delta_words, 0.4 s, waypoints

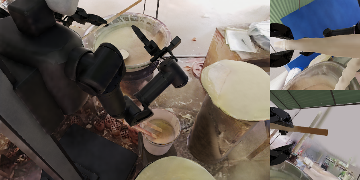R -1 637 881, -62 -29 73, 25 81 53, 50. L -145 620 901, 95 10 -30, 9 83 55, 28. Camera 1741, 0 79 61, 100 0 0

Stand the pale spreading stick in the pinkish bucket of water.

R right 3 up 35 away 16 tipaway 1 ccw 7 tipleft 6 open 1 L right 1 up 1 near 1 tipaway 0 close 28
